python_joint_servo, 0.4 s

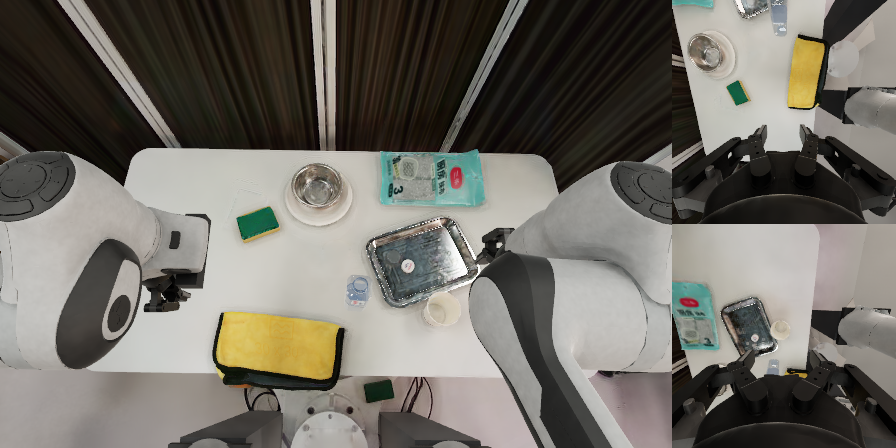R joints 1 -40 -2 -154 1 113 42, 327 -254 304, -2 4 -100, -100 -3 2, 85. L joints 0 -41 -2 -153 -1 115 43, 340 237 319, 4 1 -100, -100 -1 -4, 52. Camera 189 -5 896, 39 0 -92, 1 -100 1
right.servo_j([0.010, -0.690, -0.041, -2.687, 0.016, 1.974, 0.731])
right.gripper.move(0.085)
left.servo_j([0.006, -0.713, -0.043, -2.675, -0.017, 2.002, 0.749])
left.gripper.move(0.052)

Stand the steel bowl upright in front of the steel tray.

right.servo_j([0.016, -0.622, -0.202, -2.723, 0.092, 2.046, 0.560])
left.servo_j([-0.028, -0.569, -0.128, -2.671, -0.057, 2.189, 0.636])
left.gripper.move(0.045)
